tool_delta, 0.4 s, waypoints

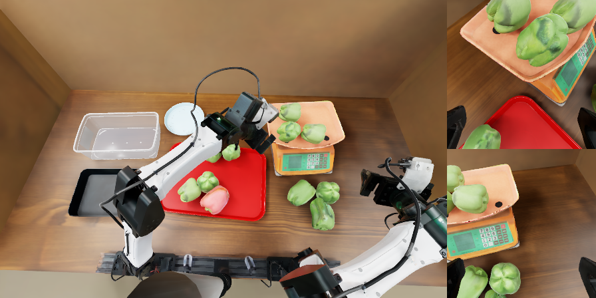R 434 561 219, 13 57 81, 98 3 -18, 95. L 123 614 400, 56 72 42, 62 -2 -79, 96. Camera 845, 0 88 48, 100 0 0

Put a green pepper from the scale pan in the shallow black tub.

R498490501506505494501 L543525542506508497501
